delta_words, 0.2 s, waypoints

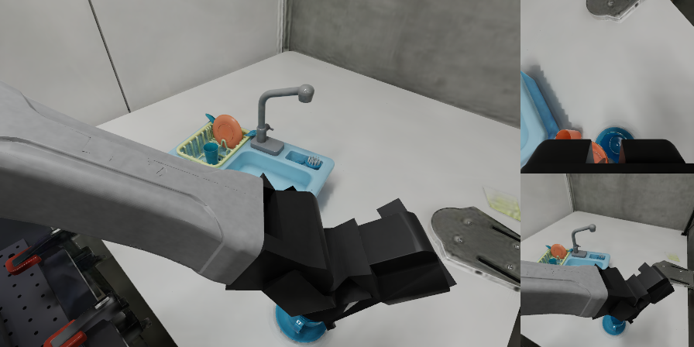R 98 406 194, 45 77 45, 37 30 -88, 2. Camera 568, 0 68 73, 100 0 0

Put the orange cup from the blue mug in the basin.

R right 4 up 29 away 1 cw 1 tipright 2 close 2
